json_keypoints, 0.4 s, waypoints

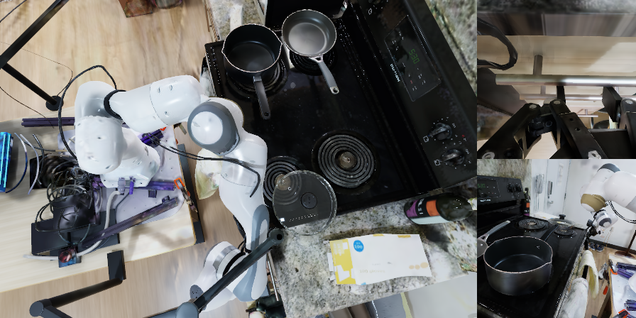R 360 -485 -95, 62 0 -78, 0 -100 0, 44. Camera 287 -370 961, 7 28 -96, 97 -25 0
{"arm": {"points": [285.0, -485.1, -1.0, 359.9, -452.6, -94.6, 360.1, -516.5, -94.8]}}

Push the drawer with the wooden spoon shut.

{"arm": {"points": [308.2, -485.2, 2.2, 384.7, -454.5, -90.8, 383.7, -518.6, -90.6]}}
